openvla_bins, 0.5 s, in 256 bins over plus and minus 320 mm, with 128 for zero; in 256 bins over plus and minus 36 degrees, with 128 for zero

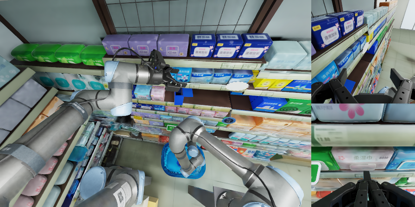R 356 300 1189, 21 -27 94, 98 10 -19, 0. L 121 -115 523, 92 -1 39, 25 80 -55, 87. Camera 765, -10 -55 -83

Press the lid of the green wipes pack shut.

102 123 139 128 128 128 0 128 128 128 128 128 128 255
